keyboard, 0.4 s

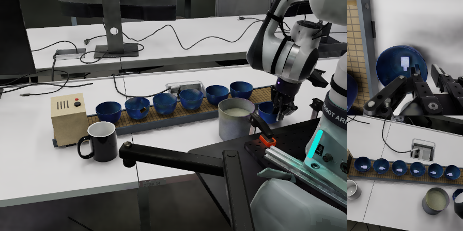R 356 619 969, -5 99 16, 29 17 -94, 25. Camera 667, 0 54 84, 100 0 0

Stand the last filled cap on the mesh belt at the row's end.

-
